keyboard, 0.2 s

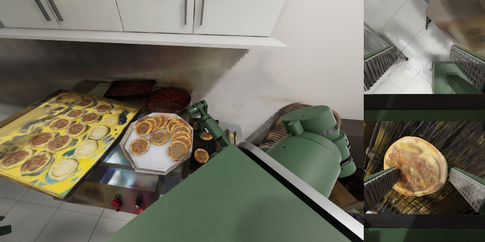R 184 781 614, 15 98 10, -84 18 -52, 84. L -580 524 5, -16 95 26, 81 -2 59, 85. Base. Head -36 45. Camera 792, 0 71 71, 100 0 0

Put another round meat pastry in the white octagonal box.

R> a3 w5 e17
